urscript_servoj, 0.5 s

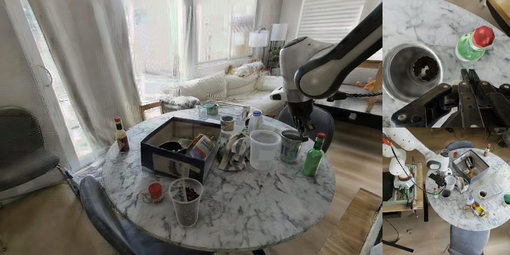R joints -9 -14 -9 -155 -29 132 -47, 333 -175 155, -18 -29 -94, -77 64 -5, 7. Camera 117 507 506, 71 -54 -45, -61 -79 -3
servoj([-0.1596, -0.2493, -0.1654, -2.6967, -0.5051, 2.3097, -0.8239])
rq_move(234)

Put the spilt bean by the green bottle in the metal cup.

servoj([-0.1452, -0.0931, -0.3855, -2.5282, -0.0470, 2.4511, -1.3600])
rq_move(255)
